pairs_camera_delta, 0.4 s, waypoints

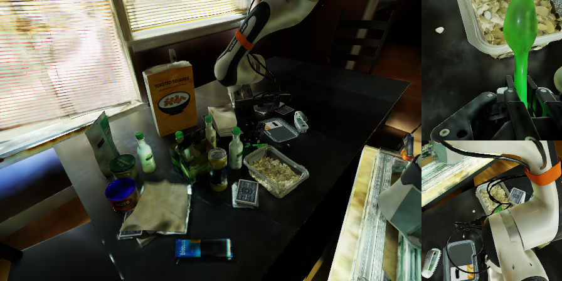R 163 28 781, 25 97 -4, -94 23 -24, 16. Camera 544, -5 -80 -60

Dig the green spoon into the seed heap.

position x=-6 y=-48 z=-18 rotation rx=+26.2 ry=-6.0 rz=+5.4 grip=-16
